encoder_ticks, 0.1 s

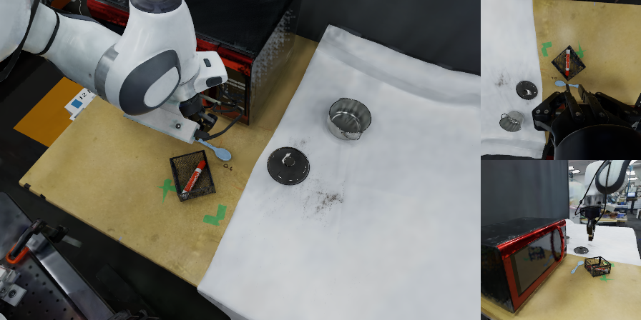R joints -5 29 7 -123 -7 151 -11, 570 17 199, 0 0 -100, -27 96 0, 28. Camera 347 -321 830, 34 29 -89, 65 -76 0
1986,2376,2126,654,1970,3769,1928,28

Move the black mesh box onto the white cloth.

1955,2411,2141,661,1942,3796,1795,28
